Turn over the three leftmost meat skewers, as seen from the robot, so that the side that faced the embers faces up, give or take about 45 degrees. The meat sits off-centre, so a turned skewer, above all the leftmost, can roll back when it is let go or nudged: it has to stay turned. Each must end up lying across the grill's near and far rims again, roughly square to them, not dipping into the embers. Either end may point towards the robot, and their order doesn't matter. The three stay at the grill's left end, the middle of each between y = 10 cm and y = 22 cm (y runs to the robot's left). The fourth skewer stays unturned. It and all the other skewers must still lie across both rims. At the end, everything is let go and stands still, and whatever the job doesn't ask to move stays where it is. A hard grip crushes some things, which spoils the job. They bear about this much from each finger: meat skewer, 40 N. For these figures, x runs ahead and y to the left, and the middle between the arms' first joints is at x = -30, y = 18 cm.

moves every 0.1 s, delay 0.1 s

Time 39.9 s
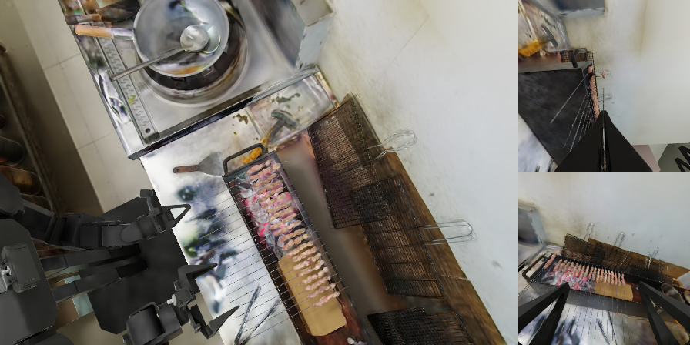C579 R482687225585533541551471419099e460679137 L448742271590500545503400494001e341781259

L500498498
L500498499
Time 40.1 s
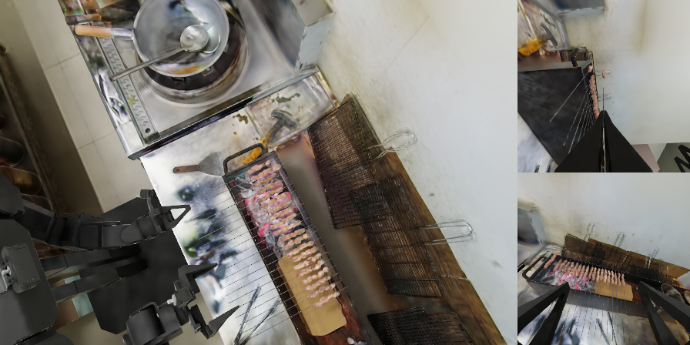C579 R482687225585533541551471419099e460679137 L448742271590500544503400494001e341781259

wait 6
L500511499500498500500
L500521498500496500500
